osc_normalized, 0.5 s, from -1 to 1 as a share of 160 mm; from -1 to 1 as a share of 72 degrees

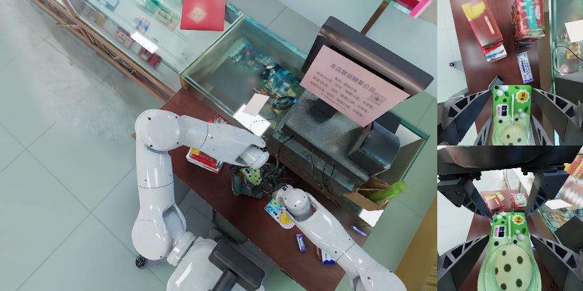R 370 89 217, 17 77 -62, 98 -21 2, 79. L 379 152 228, 9 7 -99, 98 -17 7, 88. Camera 111 84 1276, 24 18 -95, 60 -80 0

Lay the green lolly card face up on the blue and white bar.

[-0.061, -0.766, -0.164, 0.006, 0.002, -0.172, -0.34, -0.021, -0.010, 0.129, 0.001, 0.001, 0.000, -1.00]
